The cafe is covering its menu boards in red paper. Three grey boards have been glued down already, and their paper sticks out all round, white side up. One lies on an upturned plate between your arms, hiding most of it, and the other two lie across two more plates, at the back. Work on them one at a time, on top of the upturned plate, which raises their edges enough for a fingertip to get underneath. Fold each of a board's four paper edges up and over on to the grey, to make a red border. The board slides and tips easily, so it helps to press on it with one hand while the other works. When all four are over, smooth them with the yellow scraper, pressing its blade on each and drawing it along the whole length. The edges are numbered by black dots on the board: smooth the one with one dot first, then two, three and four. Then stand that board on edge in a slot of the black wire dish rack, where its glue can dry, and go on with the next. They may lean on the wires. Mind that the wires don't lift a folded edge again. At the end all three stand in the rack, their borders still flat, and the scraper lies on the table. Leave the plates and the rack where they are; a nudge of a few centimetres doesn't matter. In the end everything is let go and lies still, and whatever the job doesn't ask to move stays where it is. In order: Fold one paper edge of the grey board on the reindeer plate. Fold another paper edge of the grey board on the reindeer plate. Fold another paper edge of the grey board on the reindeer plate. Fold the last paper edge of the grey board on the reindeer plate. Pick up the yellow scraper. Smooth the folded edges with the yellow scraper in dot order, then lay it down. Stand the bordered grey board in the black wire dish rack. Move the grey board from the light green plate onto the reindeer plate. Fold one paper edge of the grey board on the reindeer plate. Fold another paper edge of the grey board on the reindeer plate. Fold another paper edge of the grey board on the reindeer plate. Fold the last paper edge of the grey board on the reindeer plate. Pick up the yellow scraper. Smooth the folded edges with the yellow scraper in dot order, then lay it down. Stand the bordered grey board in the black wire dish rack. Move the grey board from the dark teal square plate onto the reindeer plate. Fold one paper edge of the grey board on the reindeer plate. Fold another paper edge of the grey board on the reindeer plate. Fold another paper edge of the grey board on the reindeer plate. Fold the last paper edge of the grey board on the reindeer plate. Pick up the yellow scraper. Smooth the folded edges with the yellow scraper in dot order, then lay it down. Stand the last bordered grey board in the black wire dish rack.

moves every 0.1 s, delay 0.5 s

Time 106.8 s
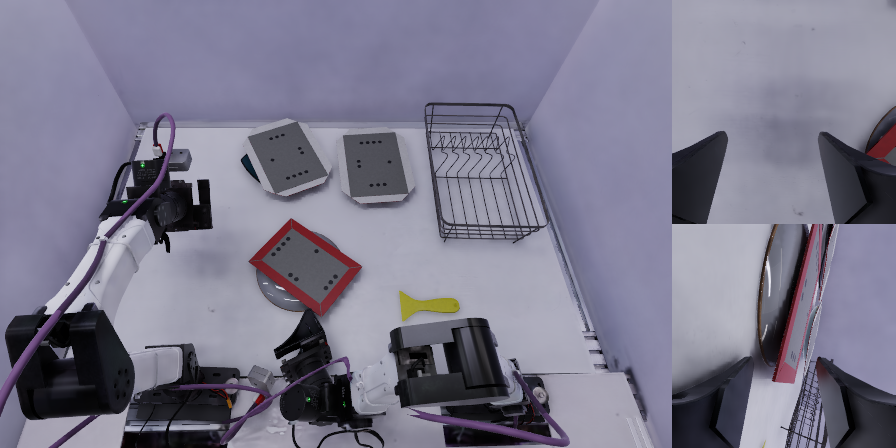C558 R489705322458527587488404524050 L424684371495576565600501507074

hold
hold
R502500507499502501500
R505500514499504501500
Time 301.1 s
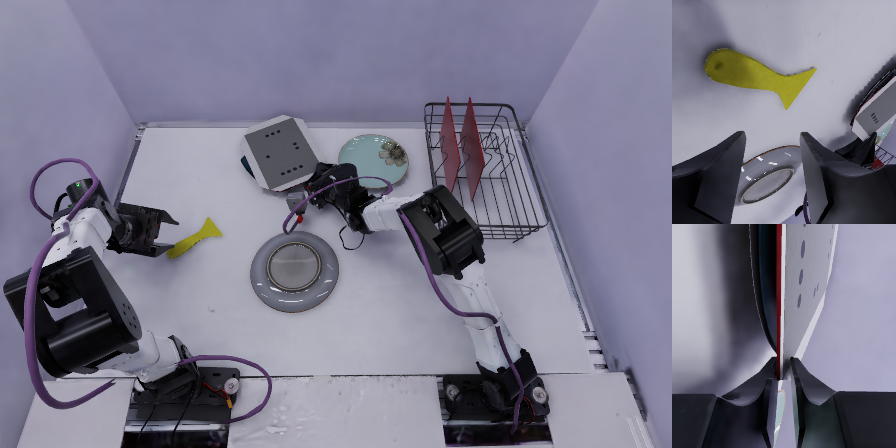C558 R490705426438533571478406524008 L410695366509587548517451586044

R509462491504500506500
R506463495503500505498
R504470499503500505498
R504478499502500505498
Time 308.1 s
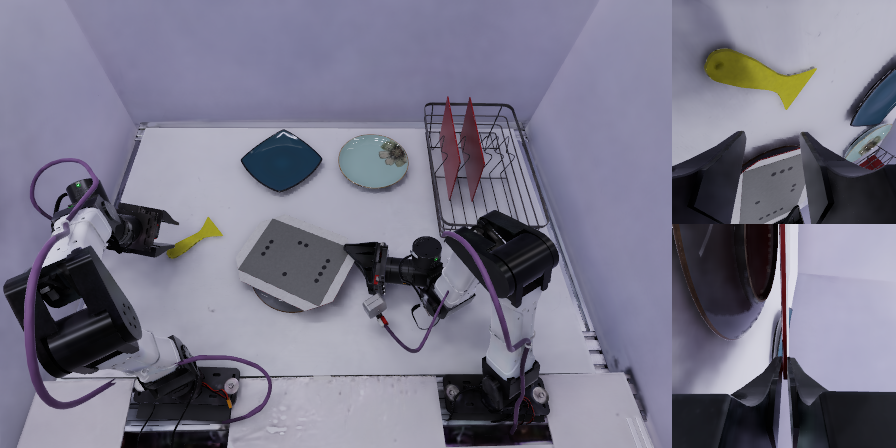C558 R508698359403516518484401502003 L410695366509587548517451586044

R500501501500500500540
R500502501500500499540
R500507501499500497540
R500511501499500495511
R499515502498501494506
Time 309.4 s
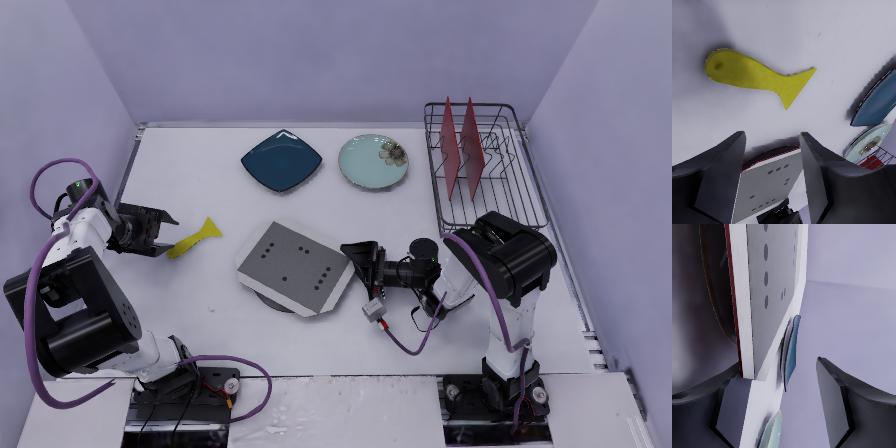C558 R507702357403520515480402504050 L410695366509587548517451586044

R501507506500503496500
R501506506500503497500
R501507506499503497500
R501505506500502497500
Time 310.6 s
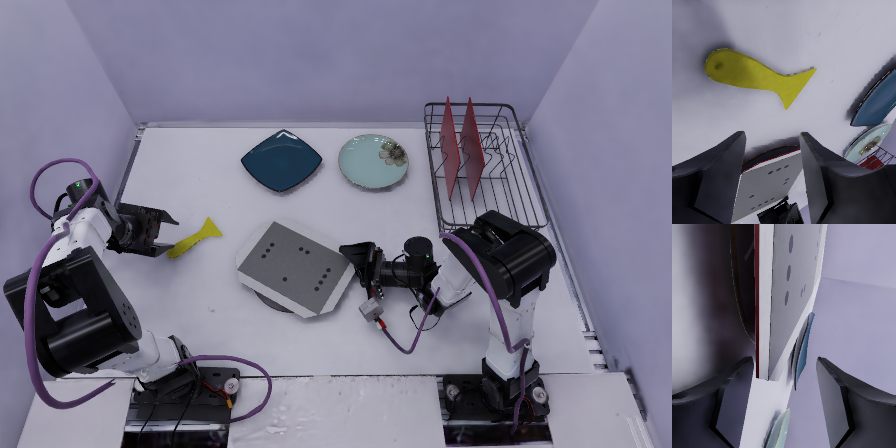C558 R507706358405527517473404504050 L410695366509587548517451586044

R500498501
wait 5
R499498499
hold
hold
R507499507500503501500
R515499514500505501500
R520499518500507501500
R522499519500508501500
R518499516500507501500
R511499509500504501500
R510499508500503501500
R510499507500503501500
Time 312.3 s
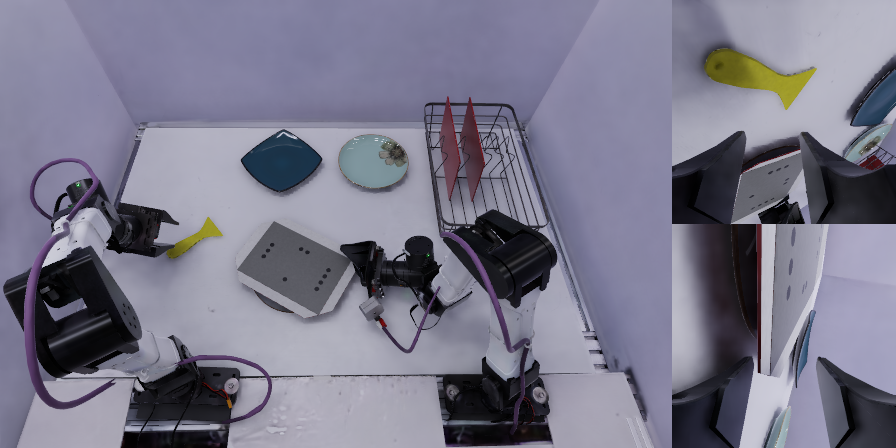C558 R509706360406527519474404505050 L410695366509587548517451586044

R510500508500504501500
R510499507500504501500
R510500507499503500500
R511501507499504500500
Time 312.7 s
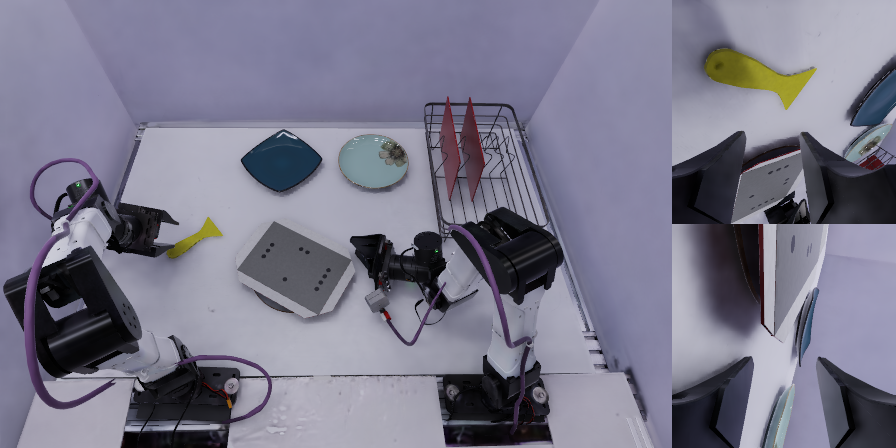C558 R514705365407527525474404506050 L410695366509587548517451586044

R510501506499503500500
R506501504
R504501502
R503501501
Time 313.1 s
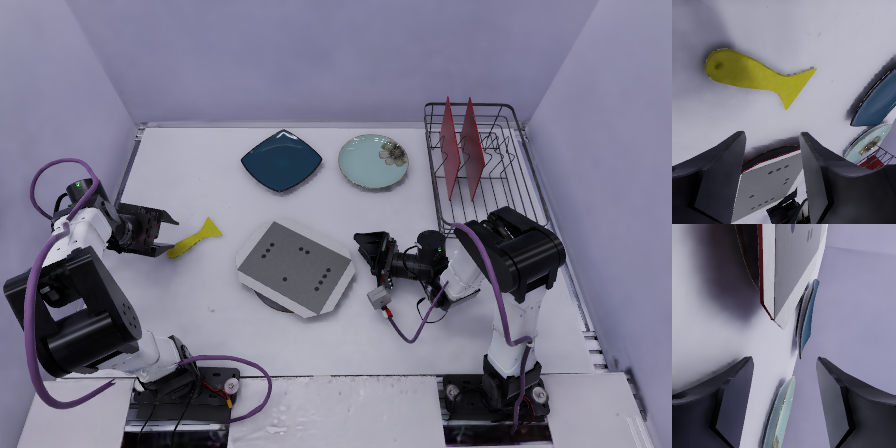C558 R516705367407526527475403506050 L410695366509587548517451586044

R503501501
R503501501
R503501501
hold
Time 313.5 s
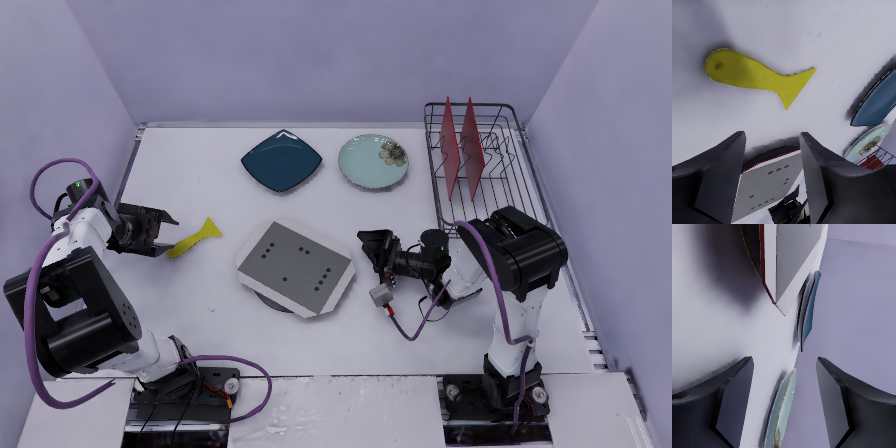C558 R518705368408526529475403507050 L410695366509587548517451586044

hold
hold
hold
R500486498499500500460 L515499498499507502460
R499471497499500500460 L530499495499513503460
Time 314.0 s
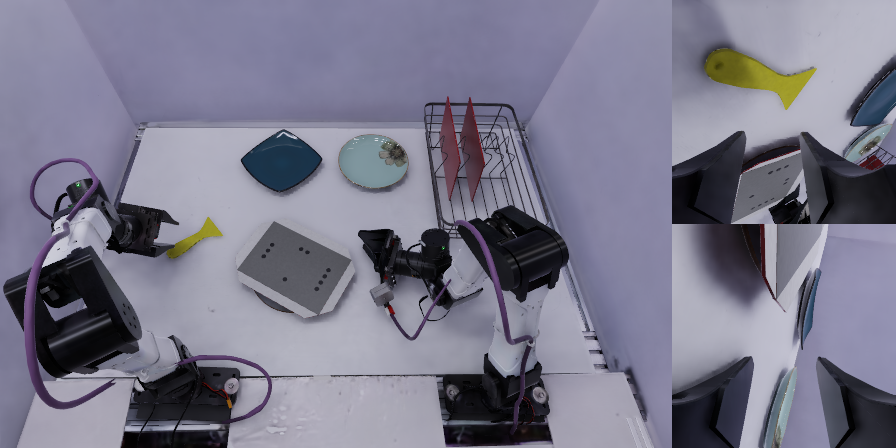C558 R518705369408526530475403507050 L410695366509587548517451586044

R499468497500500500462 L531499494499514503470
R498472491495499499489 L536498490500517504500
R497489483486497496500 L536498487500518505500
R496502482483496495500 L530499487499516505500
R494502478481495494500 L535499487499518505500
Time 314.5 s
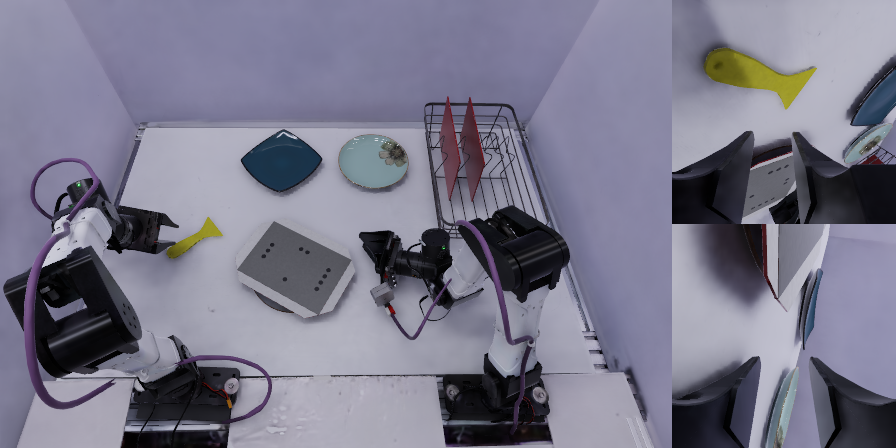C558 R518703369408527530474404508011 L413695367510587547520452585000

R492506473478493494500 L535500487499518506500
R492509473480494494500 L528500488499515505500
R491507470479493494500 L533500487499517505500
R491507468477492494500 L533500486499518506500
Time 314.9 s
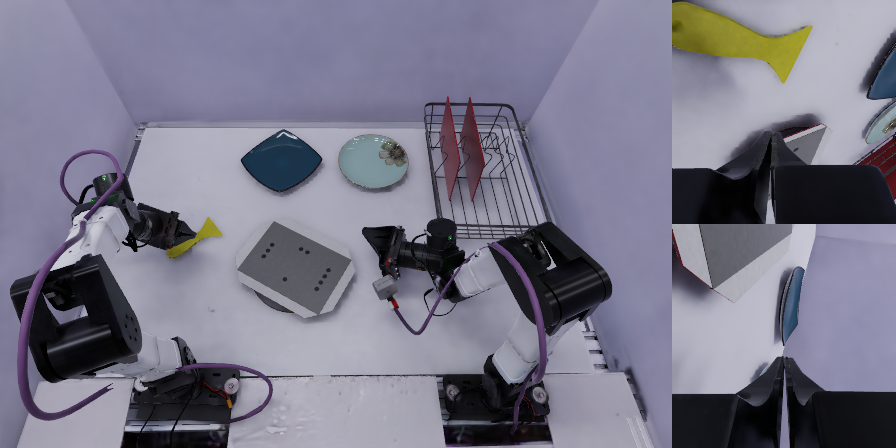C558 R519693367408527529475404509000 L423694366515587546533451581000

R491506472480493495500 L527500488499515506500
R491503469480493495500 L532498488500518506500
R491505466478492494500 L532497489500518506500
R492504469481493495500 L525496492501515505500
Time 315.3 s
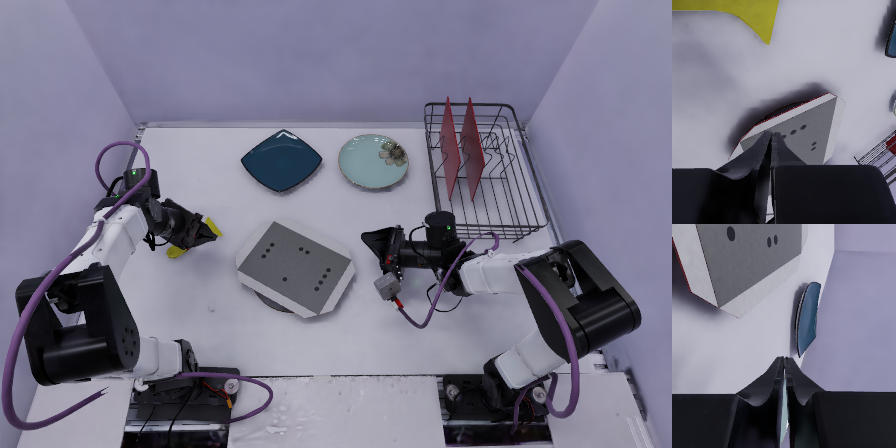C558 R517693362409536520469408523000 L436693365522588543550453572000

R492501469480492495500 L530494493501517505500
R493502465478492494500 L531493496502518506500
R493501469481493495500 L526493499502515506500
R492499466480492495500 L531495497501518506500
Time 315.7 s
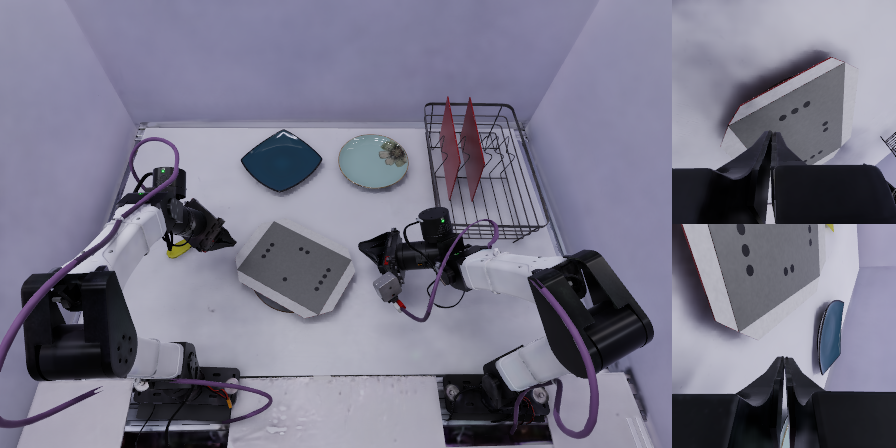C558 R516693356410543508462415537000 L447694361525590537564456563000

R493500463478492495500 L532497495500518506500
R493499467481493496500 L525498497500515505500
R493500466479492495500 L531498495501517505500
R494504463476492494500 L532498495501518506500
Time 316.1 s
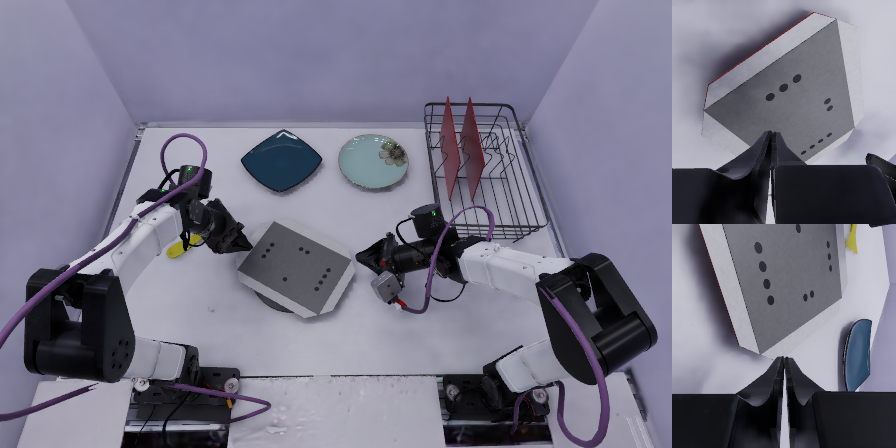C558 R514693350413548496456424547000 L459693359529590533576457550000

R494504469479493495500 L525497497501515506500
R495513471482494496500 L523503498501514505500
R497521473485495497500 L516509498501511505500
R497531478488496498500 L509520500501508504500
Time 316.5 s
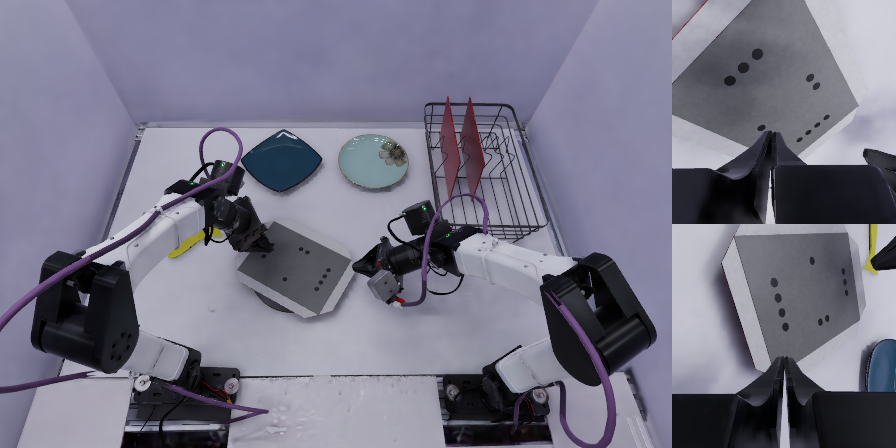C558 R513692343415551484450434555000 L469692357532591527584460536000

R497540482491496498500 L506526502502505503500
R498546485493497499500 L503526505501504502500
R497546488496497500500 L500527503499502503500
R496531491498497502500 L499525503497502504500
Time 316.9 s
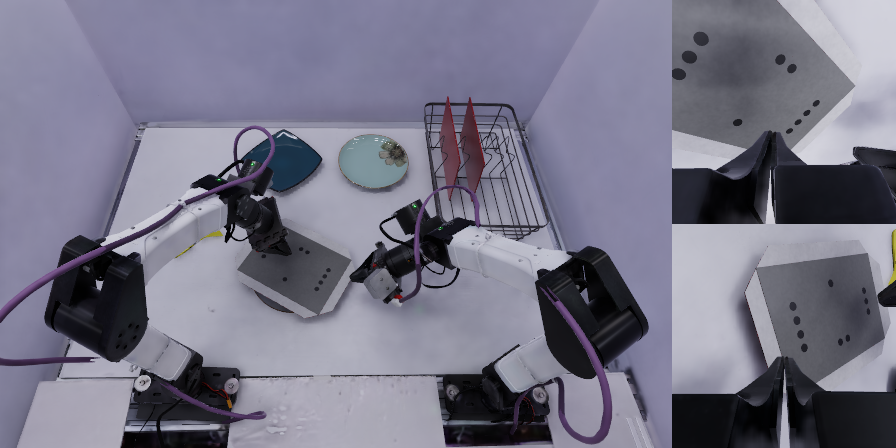C558 R511693339418551475445443561000 L478693356532592523589463525000

R496516492499497502500 L499523502496502504500
R495505493500497503500 L497523500496502505500
R496502492499497502500 L497522500496502505500
R497503490498497502500 L492519498497502507500
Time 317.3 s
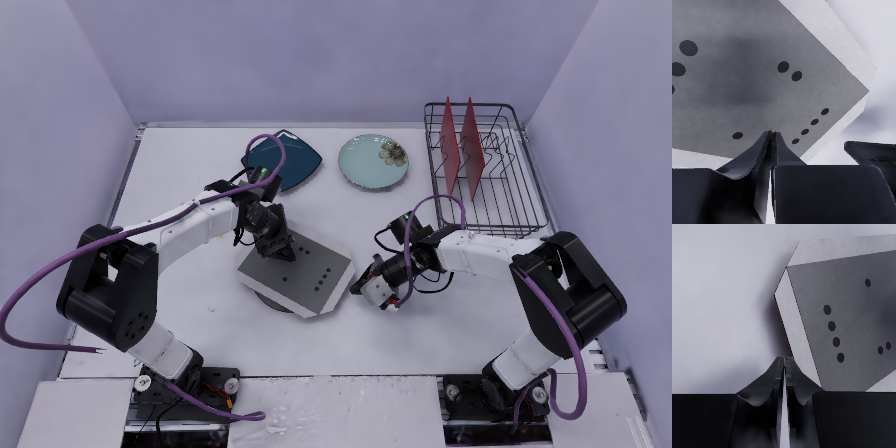C558 R512706335420552469442450565000 L480700356531593519591465522000

R498504489498497501500 L489516495497502508500
R498504489498498501500 L485518492497502509500
R499504491 L485518492497502510500
R500503495 L482520490496502511500
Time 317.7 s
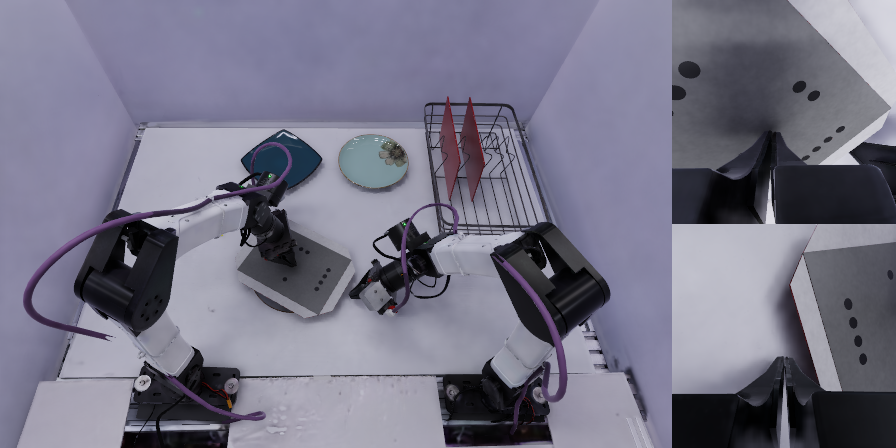C558 R511709336420552470443449564000 L479707355528595513592470524000

L480522488495502512500
L478524487495502513500
L476525485494502514500
L474527484494502515500
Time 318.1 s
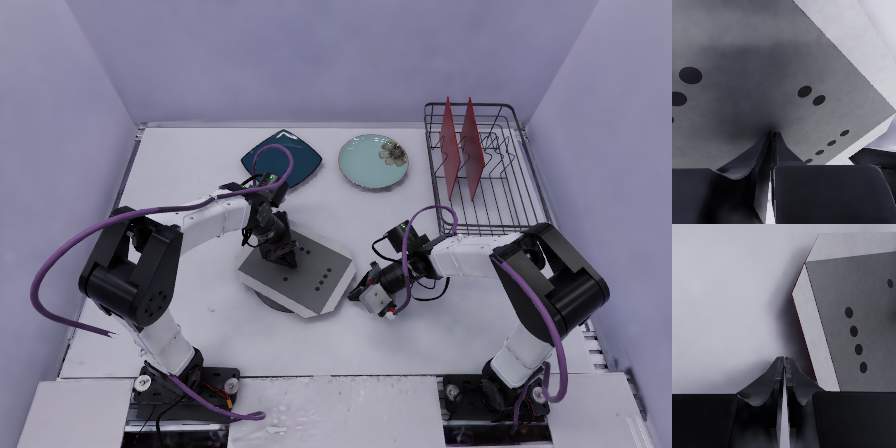C558 R511710334420551468442449563000 L480707355528595513592470524000

L472529482493502516500
L472529482493502516500
L472529482493502516500
L472529482493502516500
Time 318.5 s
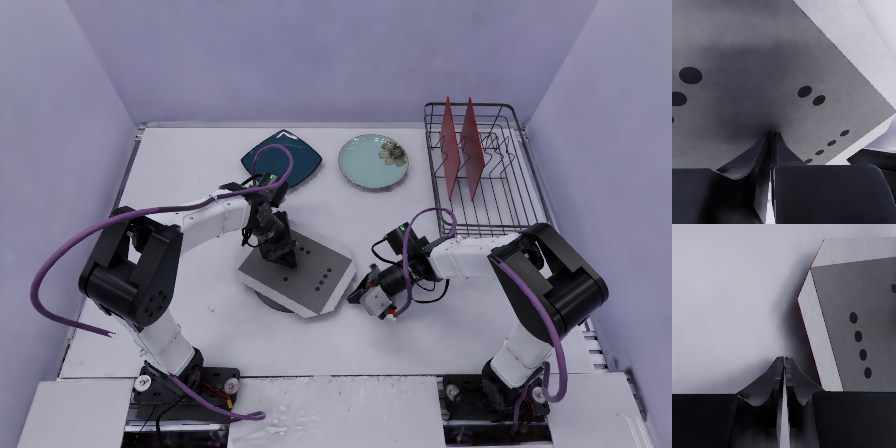C558 R511710333420550467442449563000 L480707355528595513592470524000

L472529482493502516500
L472528482493502516500
L472529482493502516500
L472529482493502516500
L472529482493502516500
L472529482493502516500
R498500506504500500500 L472529482493502516500
R496500513508501499500 L472529482493502516500
R493499517512500500500 L472529482493502516500
R491499520515500500500 L472529482493502516500
R490491513509499506500 L472529482493502516500
R489484507503497511500 L472529482493502516500
R490478502499496514500 L472529482493502516500
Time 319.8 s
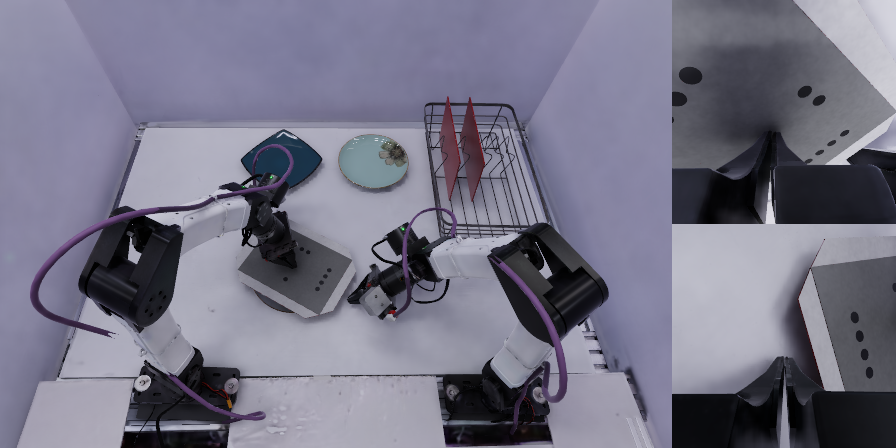C558 R510710334420550468443448564000 L480707355528595513592470524000

R490474498496495517500 L472529482493502516500
R490476504501496515500 L472529482493502516500
R488478509506496514500 L472529482493502516500
R486484513511498509500 L472529482493502516500
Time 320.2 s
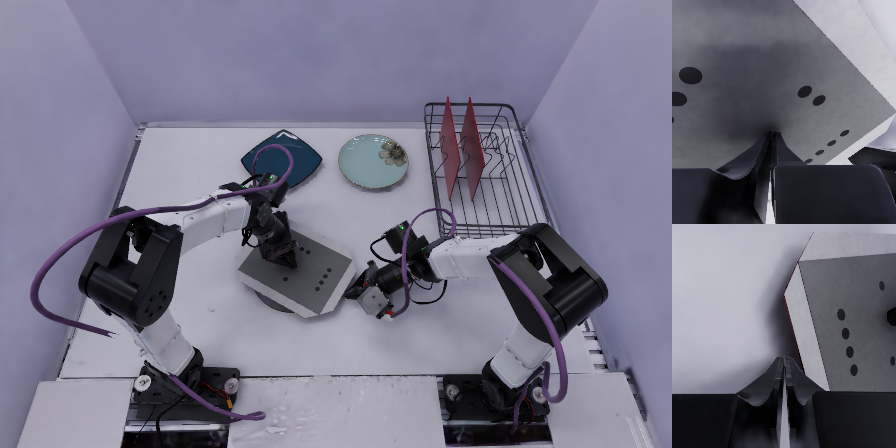C558 R508709336418549471444442560000 L480707355528595513592470524000

R486488517515499507500 L472529482493502516500
R485493521519501503500 L472529482493502516500
R484497525522503499500 L472529482493502516500
R486505527523506493500 L472529482493502516500
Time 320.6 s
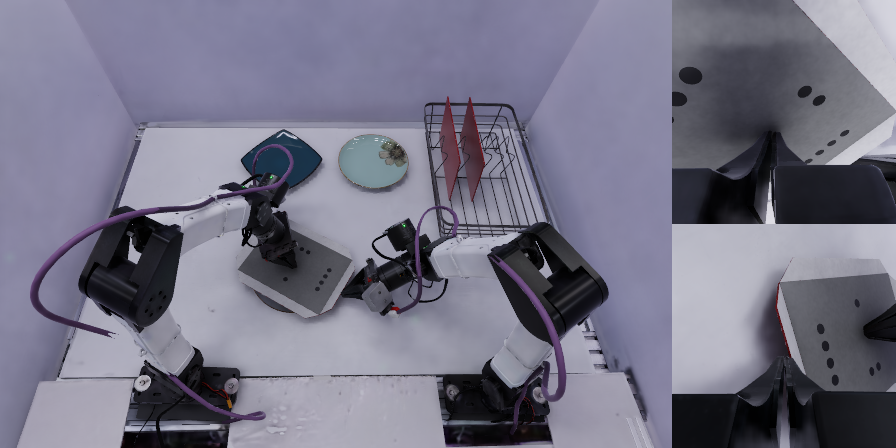C558 R507704335414540467448439560000 L480707355528595513592470524000

R490511529524509489500 L472529482493502516500
R495516529523511484500 L472529482493502516500
R500521528522513480500 L472529482493502516500
R501509521514508490500 L472529482493502516500
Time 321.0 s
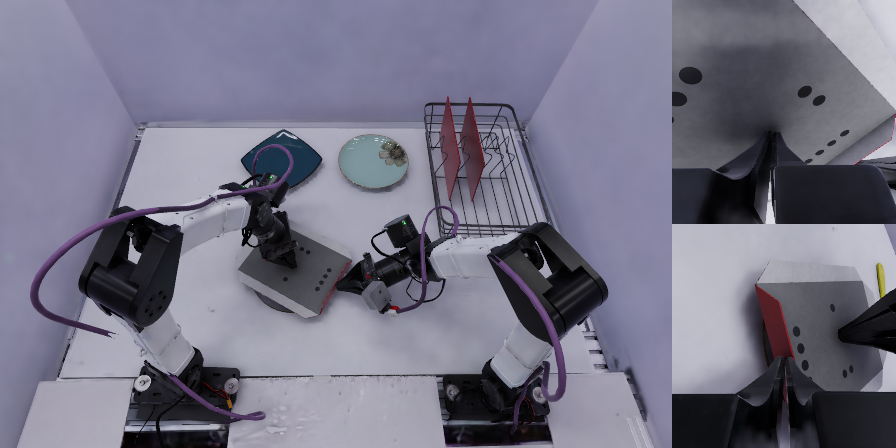C558 R503702338412538470452429552000 L480707355528595513592470524000

R503498514505504499500 L472529482493502516500
R505490509498500506500 L472529482493502516500
R503483505495496512500 L472529482493502516500
R500469502495497511500 L472529482493502516500
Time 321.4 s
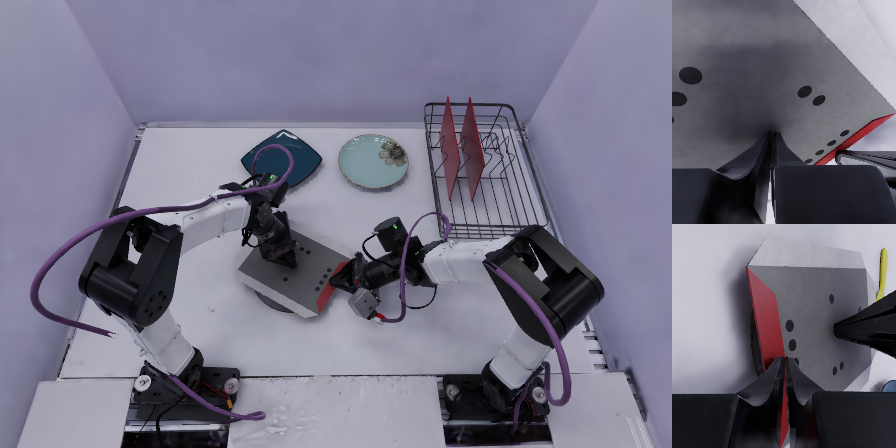C558 R500705342415550481447426542000 L480707355528595513592470524000

R496458498497497508500 L472529482493502516500
R491459496498506504500 L472529482493502516500
R486460498498514503500 L472529482493502516500
R488471500499514502500 L472529482493502516500
